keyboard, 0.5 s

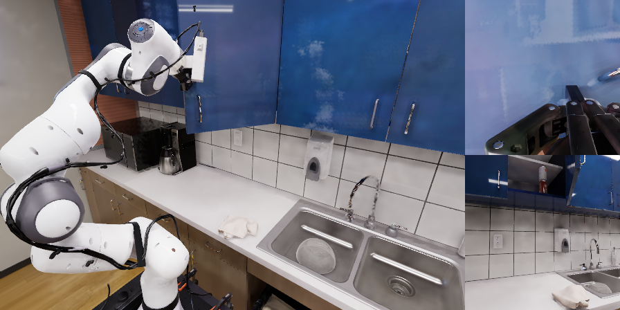R -148 75 953, 21 41 89, -6 91 -41, 0. Camera 856, 0 37 93, 100 0 0

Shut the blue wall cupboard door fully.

> a21 w57 i1 e2
